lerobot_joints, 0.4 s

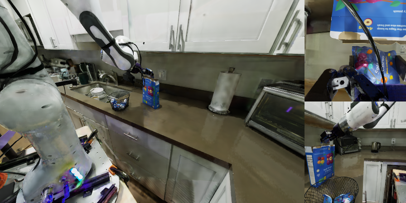R joints -1 -9 18 -138 -119 156 134, 590 149 286, 89 -13 -43, 13 99 -2, 66. Camera 49 -421 448, 63 63 -45, 71 -70 1
{"j1.pos": -1.3, "j2.pos": -8.7, "j3.pos": 18.2, "j4.pos": -138.4, "j5.pos": -118.9, "j6.pos": 155.7, "j7.pos": 134.5, "grip.pos": 75}

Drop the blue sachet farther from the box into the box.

{"j1.pos": -0.9, "j2.pos": -7.4, "j3.pos": 17.0, "j4.pos": -135.6, "j5.pos": -119.2, "j6.pos": 155.2, "j7.pos": 135.3, "grip.pos": 45}
